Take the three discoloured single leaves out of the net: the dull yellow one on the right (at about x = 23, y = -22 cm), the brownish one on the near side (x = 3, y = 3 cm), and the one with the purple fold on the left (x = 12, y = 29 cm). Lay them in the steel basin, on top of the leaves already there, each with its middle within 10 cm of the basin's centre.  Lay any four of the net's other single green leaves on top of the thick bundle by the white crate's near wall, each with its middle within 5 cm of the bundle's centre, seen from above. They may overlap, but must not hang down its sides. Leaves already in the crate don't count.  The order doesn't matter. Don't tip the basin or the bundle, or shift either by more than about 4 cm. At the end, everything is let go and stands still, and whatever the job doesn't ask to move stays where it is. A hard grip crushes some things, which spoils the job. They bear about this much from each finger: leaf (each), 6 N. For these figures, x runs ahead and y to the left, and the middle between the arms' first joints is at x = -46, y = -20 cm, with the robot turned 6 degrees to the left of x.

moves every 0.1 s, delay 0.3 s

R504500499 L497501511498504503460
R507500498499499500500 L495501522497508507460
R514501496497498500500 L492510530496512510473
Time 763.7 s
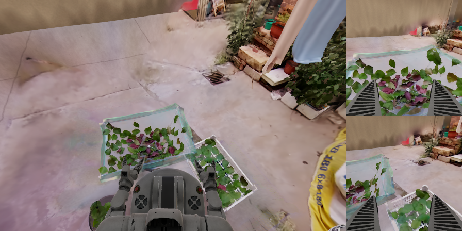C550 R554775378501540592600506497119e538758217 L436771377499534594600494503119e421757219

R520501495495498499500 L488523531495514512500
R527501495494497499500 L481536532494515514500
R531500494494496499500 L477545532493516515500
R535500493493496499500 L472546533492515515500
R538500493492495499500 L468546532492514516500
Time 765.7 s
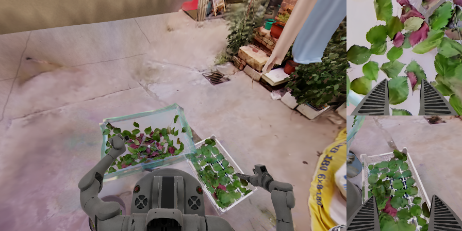C550 R625785359484581556597504522119e607739239 L382820424465587535554549431073e389723325

R503499499 L504496506e514492511
L501497502e503494504
L499496502
L499498501
hold
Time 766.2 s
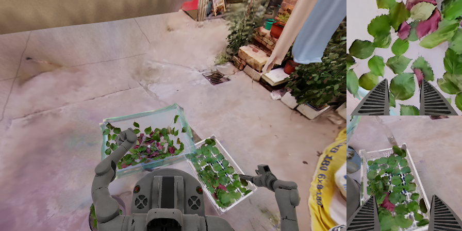C550 R628785358484582555597504523119e610735240 L381819427452584527552552432073e404719338

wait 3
L494505500
L489511500
L487516498
L489518497
L491516497
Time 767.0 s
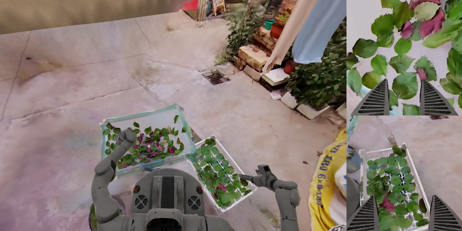C550 R628785358484582555597503523119e610735240 L378820428452583528552553433073e404719338

L492515497
L493513497
L494513497
L496510498
L498508498
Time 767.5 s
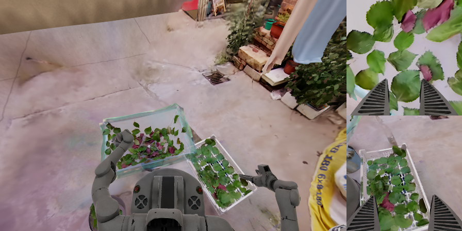C550 R628785358484582555597503523119e610735240 L372826427452583528552553433073e404722337

L500505499499500500491
L502504499499500500491
L504502500500501499488
L503500501500501499492
L502500499500500500488
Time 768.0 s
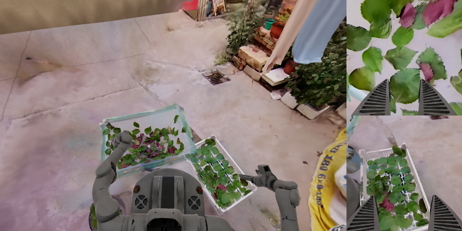C550 R628785358484582555597503523119e610735240 L371828427452583527553552433061e405722337

L503500499499500500492
L503500499499500500488
L503499500500500500492
L502499500
hold
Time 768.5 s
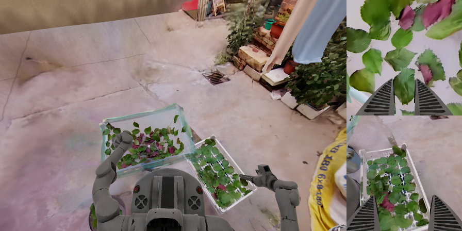C550 R628785358484582555597503523119e610735240 L371828427452583527553552433042e405722337

L500499499
L501499499
L503496500
L505494500
L510488501
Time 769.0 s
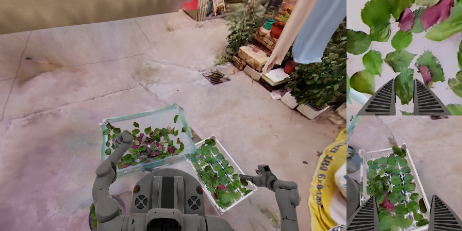C550 R628785358484582555597503523119e610735240 L372827427452583527553552433041e405722338

L513484501
L515480502
L516479502
L509486503
L503493503
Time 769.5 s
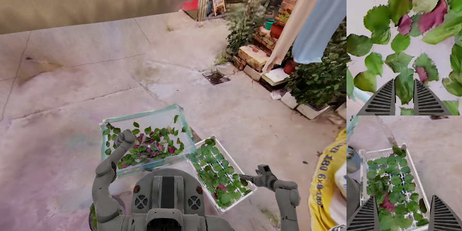C550 R628785358484582555597503523119e610735240 L378822426452584527552552432041e405720338

L500498501
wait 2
L510492499502505495500
L521485497503511491500
L528484487504516488500
L536486482504519486500
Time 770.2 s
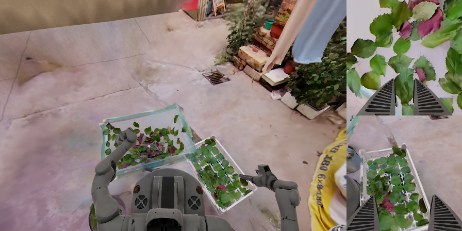C550 R628785358484582555597503523119e610735240 L382817428455584530552552432041e400718335

L541487474503520486500e454492452
L547488470503520486500e461490452
L549483469504518486500
L552485465504517486500
L554487462503515487500
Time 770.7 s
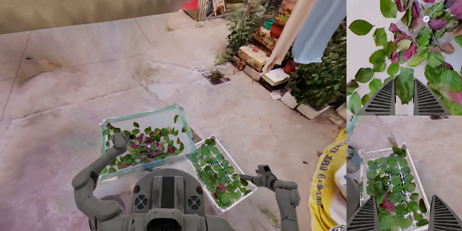C550 R628785358484582555597503523119e610735240 L406805420494588547540545421041e378715315

L555489461502514488500
L556488463501512488500
L557488464501510488500
L559488466501508488500e497516479
L560489465501507488500e500525483
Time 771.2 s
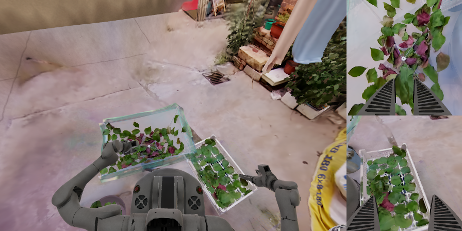C550 R628785358484582555597503523119e610735240 L431795406524583551532543415041e369713299

L564495463499506487500
L564494466499505488500
L564490472500504489500
L566489474500503489500
L568491476499503489500
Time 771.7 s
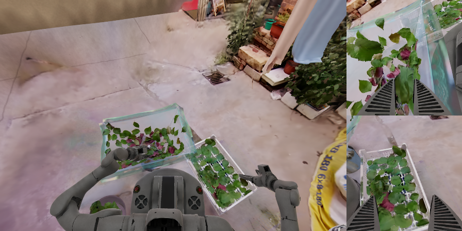C550 R628785358484582555597503523119e610735240 L461787391546574549531539413041e369720292

L568490480499502489500
L568492484500501490500
L568495486500501491500
L568499489499501492500
L568502492499501492500
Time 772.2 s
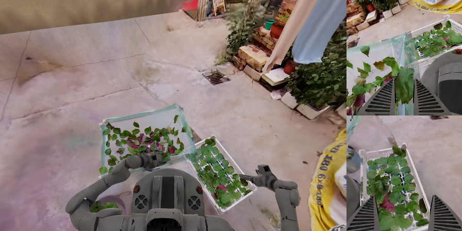C550 R628785358484582555597503523119e610735240 L495785379560566546534531411041e379736299

L567508495499501493500
L566513496498500494500
L564518499498500496500
L563522501497501496500
L562526504497501496500
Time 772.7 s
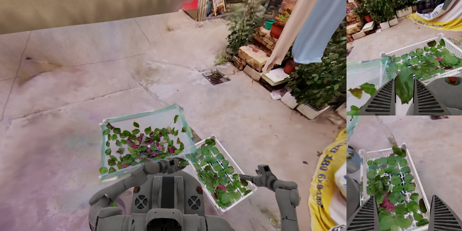C550 R628785358484582555597503523119e610735240 L528791373568560543535525410041e399751309

L560530505498501497500
L558535506498501498500
L555537508497501499500
L551541509497502500500
L548544510497502500500
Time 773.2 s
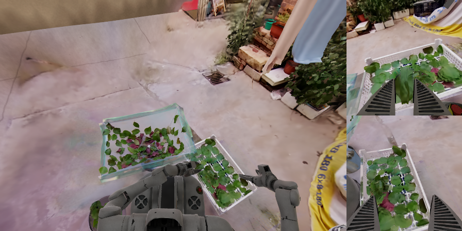C550 R628785358484582555597503523119e610735240 L560810374570560538535518408041e424758316

L540543510497501500500
L534539509497501500500
L525533507497501500500
L519527505
L514521503498500500500
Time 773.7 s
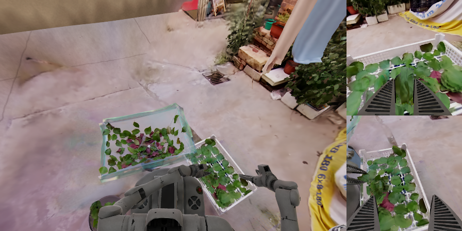C550 R628785358484582555597503523119e610735240 L578832377570563533532513406041e442757319

L510518502
L507512501499500500500
L505510500498500499500
L504504500
L503500500
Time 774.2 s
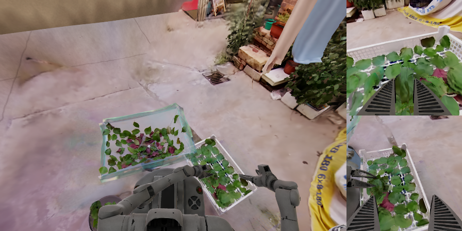C550 R628785358484582555597503523119e610735240 L583844379569565531532510406041e453753321

L503497500
L503497500
L503497500
L503497500
L502498500
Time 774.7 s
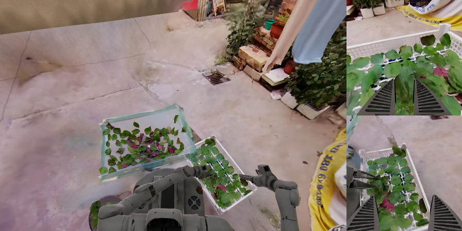C550 R628785358484582555597503523119e610735240 L584846379570565530532509406041e455752321

L501499500
hold
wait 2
L500500500500500500512
L500500500500500500512
L500499500500500500507
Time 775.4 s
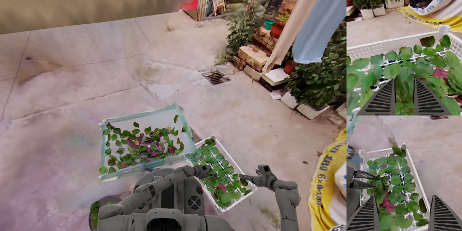C550 R628785358484582555597503523119e610735240 L584845379570565530532508406043e456752321

hold
L498495499
L497492499
L494484498500499500500
L492478496501498500500
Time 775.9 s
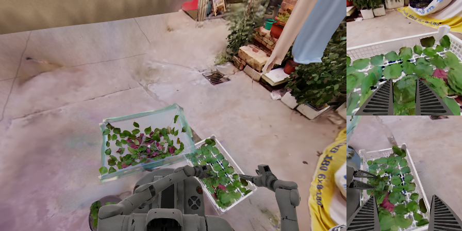C550 R628785358484582555597503523119e610735240 L585843379570564530532509406051e454753321

L491467499501496499500
L491460502501495498500
L491449507501494497500
L490443511501493496500
L487441518502492495500
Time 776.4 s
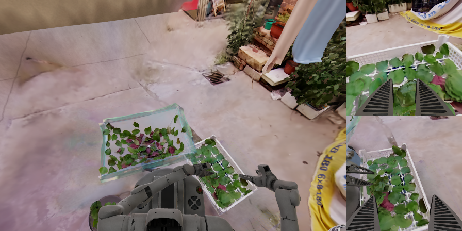C550 R628785358484582555597503523119e610735240 L583828380571562534537510407051e448756320

L484444521501492494500
L477449526500493493510
L472453530500493492510
L464461533500493492505
L460467533499494492500
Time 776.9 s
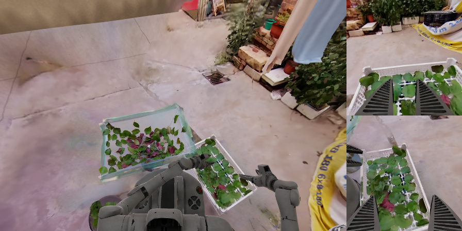C550 R628785358484582555597503523119e610735240 L575794393572552546551506414058e440758319

L454476535498494493500
L452480537497493493500
L450486538496493493500
L449490537495493493500
L447499538494493494500
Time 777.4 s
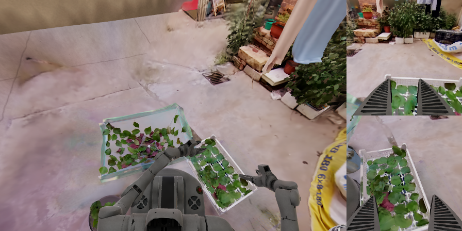C550 R628785358484582555597503523119e610735240 L555778411573543553560496420060e430758319

L448503539493493495500
L449509542492491495500
L451512543491491495500
L462519538490492496500
L471520536491492497500
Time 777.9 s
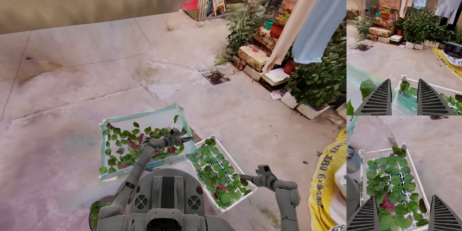C550 R628785358484582555597503523119e610735240 L527777433570541558570478432060e422755320

L488520528493494497500
L498519523494495497500
L505516517496496498500
L509512512497497499500
L506506506
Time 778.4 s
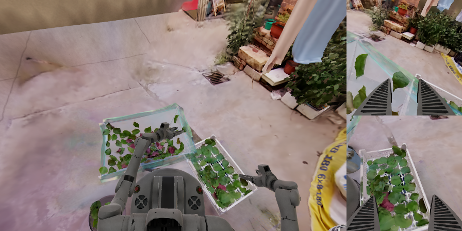C550 R628785358484582555597503523119e610735240 L518787447566546560575465444060e423751325

L502502503
L499501502
L499501501
hold
L498501501
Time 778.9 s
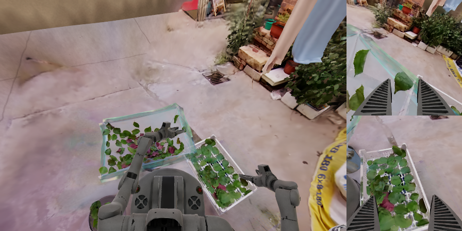C550 R628785358484582555597503523119e610735240 L520789450565546560576463447060e426749328

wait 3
L504505503
L509509506501501500500
L511510507
L511509507
L511508506
L511507505
L509506504
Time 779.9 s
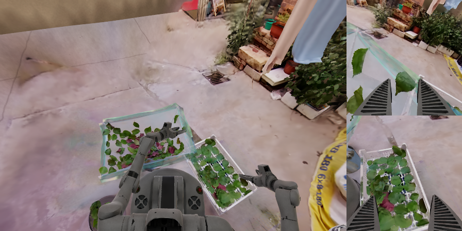C550 R628785358484582555597503523119e610735240 L524794453565546560576464446060e429747330

L508505503
L505503502
L504502501
L503501501500500500493
L502501500500500500493
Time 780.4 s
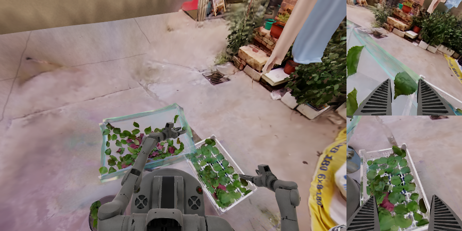C550 R628785358484582555597503523119e610735240 L527797455565546560576464446060e431744332

L501500500501500500490
L501500499500500500493
hold
L500502498
L499501498
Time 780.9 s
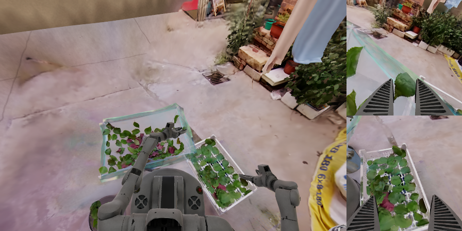C550 R628785358484582555597503523119e610735240 L528797456565546561576464446049e432744332

L499500498
L496497497
L492494496
L488490493
L486488491
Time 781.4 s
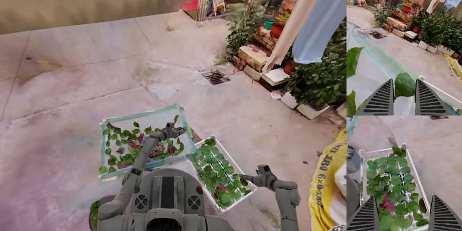C550 R628785358484582555597503523119e610735240 L527796455565546560576464445049e431745332

L484487490
L483487489
L489493493
L495500497
L499501499
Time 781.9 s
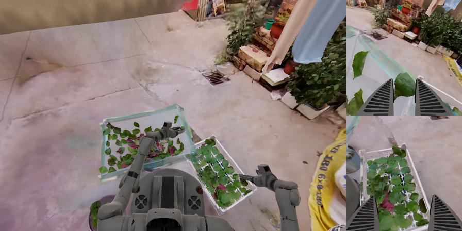C550 R628785358484582555597503523119e610735240 L520789451565546561576464446049e427748329

hold
hold
L495492491501500500500
L489483484
L499479472501501499500
L510478463501502498500
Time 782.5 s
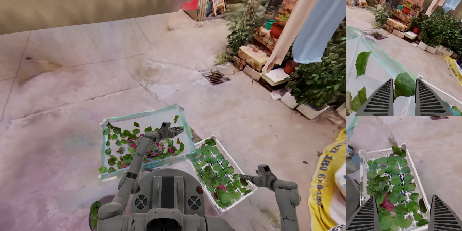C550 R628785358484582555597503523119e610735240 L519786449565545561576465445049e425751325

L529481454501503499500
L542485451502503500500
L553490450503504502500
L554495453503504504500
L554501456505505508500
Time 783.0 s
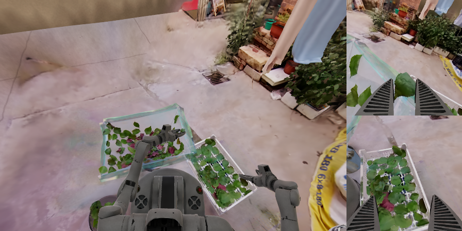C550 R628785358484582555597503523119e610735240 L530776429567543560574467441049e428759317

L554506457506506511500
L551514459507507514500
L549519461507508516500
L544526463507510516500e515488515
L541532465506511515500e513486516
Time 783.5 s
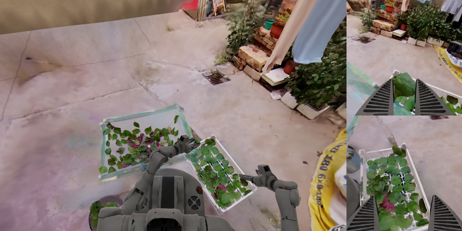C550 R628785358484582555597503523119e610735240 L554780408565549558572484432049e439762314

L534540469505511513500
L532542471504511511500
L528546472502511508500
L527548472501511505500
L523553475499510503500
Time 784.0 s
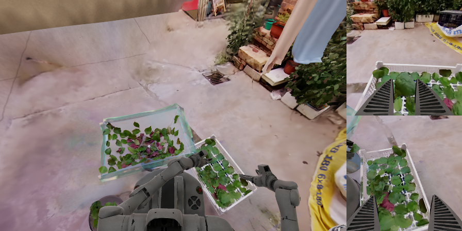C550 R628785358484582555597503523119e610735240 L574799387562560550557508419049e447758318

L520557476498510501500
L516554482498509500500
L512551486498507500500
L508541492499505500500
L507533494499504500500
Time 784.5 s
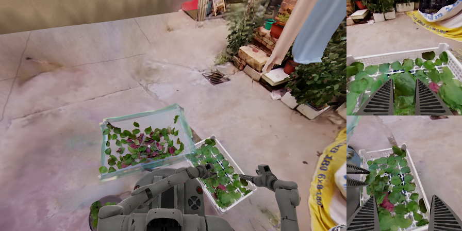C550 R628785358484582555597503523119e610735240 L586830371568565535540507409049e451756319

L505525498500503500500
L504519499500503500500
L503514500
L502511502
L502505501
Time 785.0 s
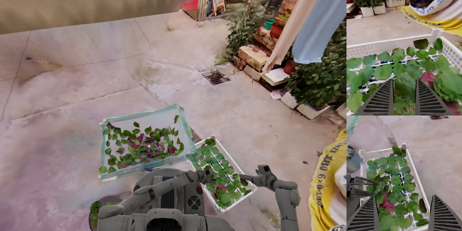C550 R628785358484582555597503523119e610735240 L588846368569566529535505406049e455754319

L502500500
L503498501
L502498501
L502498501
L501498501
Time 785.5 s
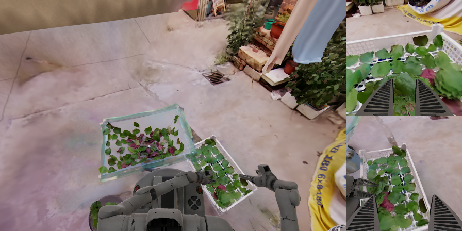C550 R628785358484582555597503523119e610735240 L588848369569566529534505406049e457754319

L501498501
hold
hold
hold
hold
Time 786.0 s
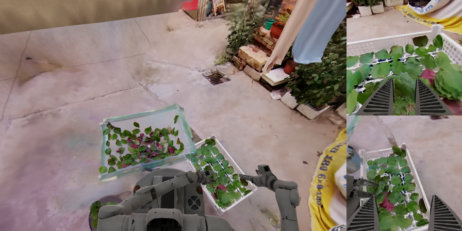C550 R628785358484582555597503523119e610735240 L589848369569566529534506406049e457753319

L500500500500500500512
L500500500500500500512
L500499500500500500507
hold
L499495499
L497492499
L492484497499499498500
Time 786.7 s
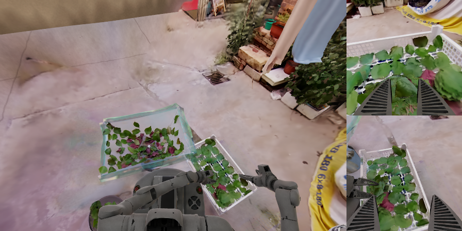C550 R628785358484582555597503523119e610735240 L589847369570565529534506406060e456754319

L489478496498498495500
L482471492496497491500
L477466489495496489500
L468460486494494485500
L462456484493493482500
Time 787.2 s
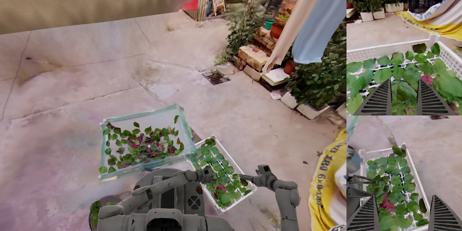C550 R628785358484582555597503523119e610735240 L587835368575560529535502406060e446758316

L457457485493493481500
L456457486492494481500
L453459489491493481508
L451460492491493481507
L450463496490493482500
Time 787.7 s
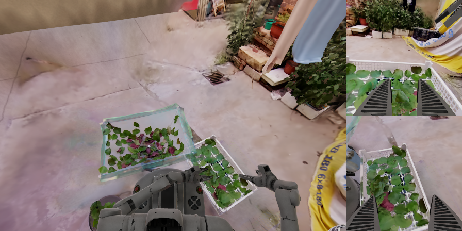C550 R628785358484582555597503523119e610735240 L567807364587534534543477413061e418766298

L449465500489492483500
L448468505489492485500
L448471509488492486500
L448475516487492487500
L448479519486493488500
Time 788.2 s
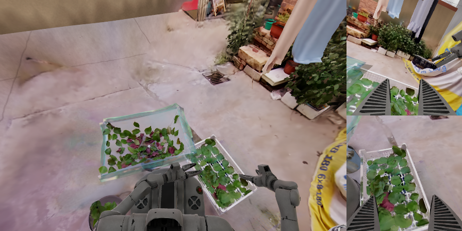C550 R628785358484582555597503523119e610735240 L541785368589513543543449426066e401765279

L449486525485493490500e493496482
L450490529484493491500e497498488
L454496534482493492500
L454503540481492493500
L458508546480492494500
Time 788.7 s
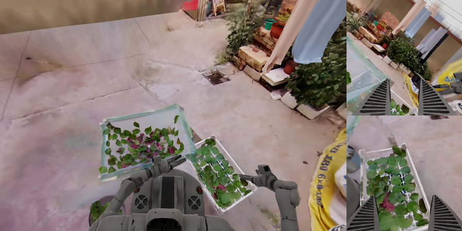C550 R628785358484582555597503523119e610735240 L516773382585507553540427445066e394763272

L461513549479492495500
L469520550478493495500
L475525551477493495500
L484531548478492495500
L490534546478491494500e523503537
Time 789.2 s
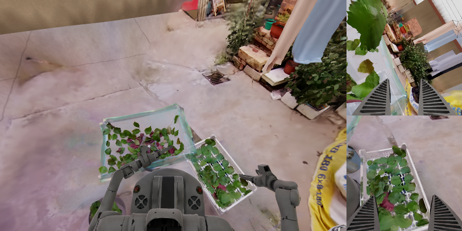C550 R628785358484582555597503523119e610735240 L495778405578519560536408483066e396763280

L502540539478491493500e528505534
L511540535478491492500
L518538528481492493500
L521534523483492493500
L522526516486494494500
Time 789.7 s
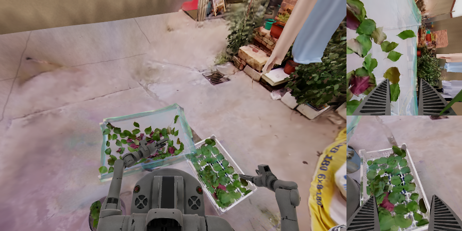C550 R628785358484582555597503523119e610735240 L491799427571537560526407527066e406764296

L522520511489495496500
L519512509493497497500
L517508506494498498500
L509504504497499499500
L505500501
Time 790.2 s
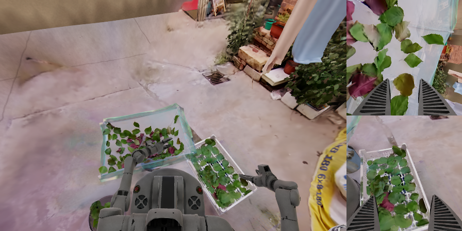C550 R628785358484582555597503523119e610735240 L501812435568546558516414549066e416764305

L501499500
hold
hold
L508502502
L515504504499501499500
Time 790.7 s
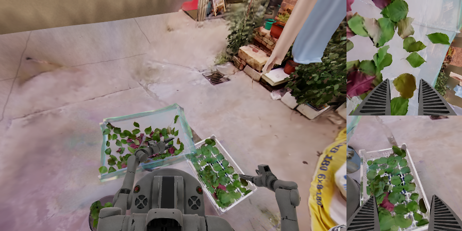C550 R628785358484582555597503523119e610735240 L503813436567547557515415551066e419763308

L517505506
L515504507
L514503506
L513503505
L511503504
L510503504
